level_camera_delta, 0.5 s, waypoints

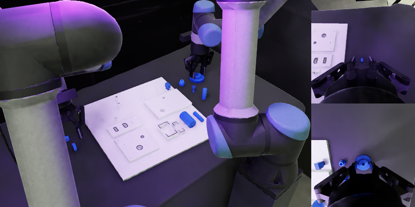R 173 804 1132, 0 100 0, 85 0 53, 44. L -272 778 741, 25 88 -40, -85 0 -53, 43. Camera 835, 0 65 76, 100 0 0

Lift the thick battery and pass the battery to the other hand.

R500471500500500500499 L500500500500500500501
